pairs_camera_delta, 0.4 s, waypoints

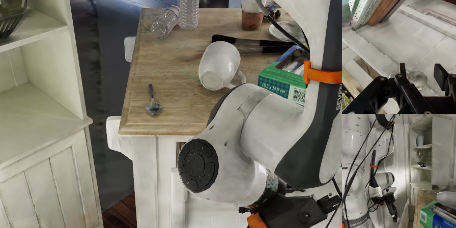R 236 156 774, 59 26 76, -73 57 37, 46. Camera 485, 0 -83 -55

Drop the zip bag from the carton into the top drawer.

position x=-15 y=-9 z=-11 rotation rx=+0.3 ry=-0.3 rz=+0.0 grip=+1
